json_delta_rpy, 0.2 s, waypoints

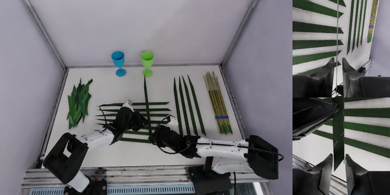R 189 -50 102, 69 42 -59, -4 -79 -61, 21. L 275 -30 105, 47 -70 -54, -2 -62 78, 11. Camera -132 26 985, 54 -7 -84, -14 -99 -1

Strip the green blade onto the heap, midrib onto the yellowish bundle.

{"right": {"position": {"x": 0.1, "y": -0.1, "z": 0.1}, "grip": 0.12}, "left": {"position": {"x": -2.0, "y": 1.0, "z": -2.0}, "rotation": {"roll": 0.0, "pitch": 0.1, "yaw": -0.1}, "grip": 0.00}}
